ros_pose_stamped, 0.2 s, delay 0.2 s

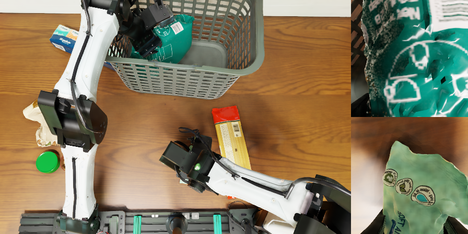R 161 -51 23, 20 -2 -98, -22 -98 -3, 47. L 510 65 184, 25 -47 -85, -90 -44 -2, 68. Camera 61 29 788, 33 -4 -94, -2 -100 3
right_pose: {position: {x: 0.1609, y: -0.0513, z: 0.0229}, orientation: {x: -0.989, y: 0.110, z: -0.099, w: 0.003}}
right_gripper: {position: 0.0468}
left_pose: {position: {x: 0.5104, y: 0.0651, z: 0.1842}, orientation: {x: 0.812, y: -0.513, z: 0.240, w: 0.138}}
left_gripper: {position: 0.0677}

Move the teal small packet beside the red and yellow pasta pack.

right_pose: {position: {x: 0.1619, y: -0.0547, z: 0.0262}, orientation: {x: -0.989, y: 0.114, z: -0.095, w: -0.008}}
right_gripper: {position: 0.0020}
left_pose: {position: {x: 0.5107, y: 0.0652, z: 0.1842}, orientation: {x: 0.812, y: -0.514, z: 0.240, w: 0.138}}
left_gripper: {position: 0.0274}
